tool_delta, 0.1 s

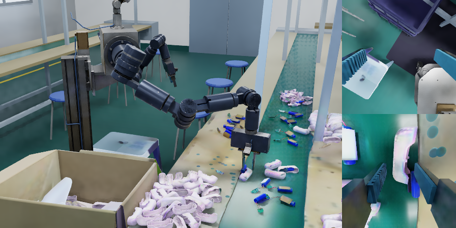R 340 804 1541, 0 100 1, -90 0 44, 37. L 15 699 2516, 27 96 8, 23 2 -97, 91. Base. Camera 852, 0 34 94, 100 0 0

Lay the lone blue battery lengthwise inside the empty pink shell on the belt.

R504501507500500510499 L500500500500500500500 B500500500
